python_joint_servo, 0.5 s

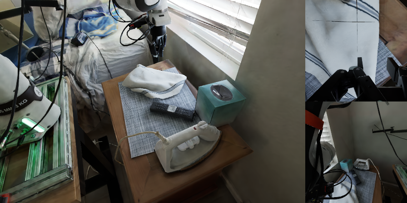R joints 9 35 6 -117 -8 145 74, 539 147 110, -10 -5 -99, 78 61 -11, 44. Camera 278 -496 545, 19 65 -73, 90 -41 -13
arm.servo_j([0.165, 0.603, 0.104, -2.043, -0.146, 2.526, 1.297])
arm.gripper.move(0.044)

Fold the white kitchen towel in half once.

arm.servo_j([0.191, 0.658, 0.081, -1.998, -0.161, 2.547, 1.343])
